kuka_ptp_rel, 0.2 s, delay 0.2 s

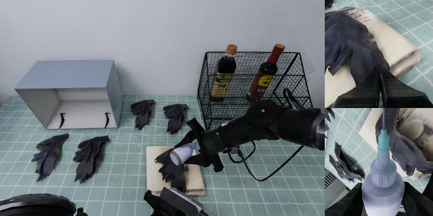R joints 25 92 -52 54 40 33, 266 -31 133, 10 67 -74, -67 -50 -54, 43. L joints -82 115 -29 -50 -55 2, 194 -18 31, 72 -46 -52, -53 -85 2, 0. Camera 26 38 561, 69 -2 -72, -2 -100 1

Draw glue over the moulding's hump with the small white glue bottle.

R: PTP_REL {A1 -1.28, A2 5.28, A3 1.29, A4 10.54, A5 7.74, A6 3.33}
R: GRIP(37.0)
